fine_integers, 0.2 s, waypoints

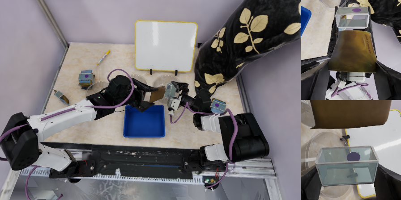R 334 -168 137, 62 77 -13, 49 -26 83, 74. L 259 -73 209, 48 -71 -52, 52 -25 82, 68. Camera -123 -47 864, 49 -2 -87, -5 -100 0
33380,-16808,13702,13559,18692,20269,7445,25943,-7272,20871,19131,9115,1842,6750

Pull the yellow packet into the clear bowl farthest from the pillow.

33474,-16532,13756,14014,18533,20249,3409,25966,-6627,20878,19313,9047,2056,6502
